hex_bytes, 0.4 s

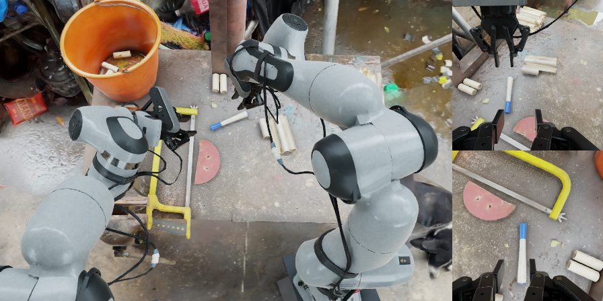R 38 1236 582, -37 91 -17, -43 0 90, 36. L -103 1141 462, 64 72 28, 40 1 -92, 42. Camera 1372, 0 95 32, 100 0 0

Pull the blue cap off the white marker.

7FA7FA7F880080080099C800800800800800800877
